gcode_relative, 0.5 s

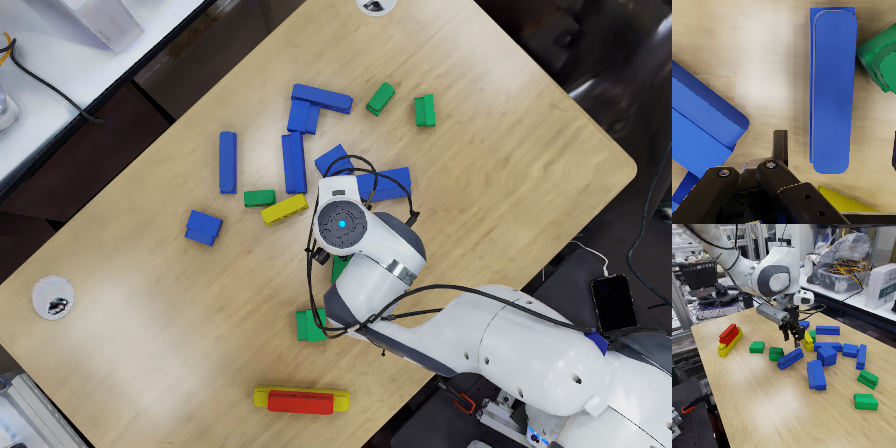R 560 59 105, 0 -2 -100, -8 100 -2, 60. Camera 520 119 1339, 5 -5 -100, -71 -70 0

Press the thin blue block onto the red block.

G91 G1 X0.2 Y0.6 Z0.1 A0.0 B0.0 C0.0 S59.6
